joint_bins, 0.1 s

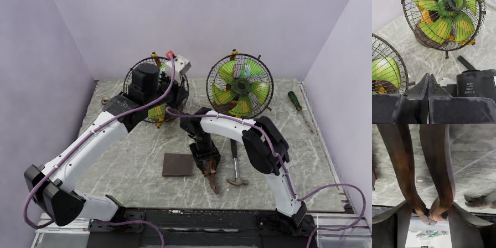R joints 48 125 96 -72 -5 30, 201 -34 39, -20 -9 -98, 30 -95 2, 46. L joints -34 78 81 -23 9 3, 336 50 336, 68 -65 -33, -69 -73 1, 0. Camera -162 24 872, 57 4 -82, 2 -100 -3

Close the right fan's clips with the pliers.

128 128 130 125 128 128 0 128 128 128 128 128 128 0
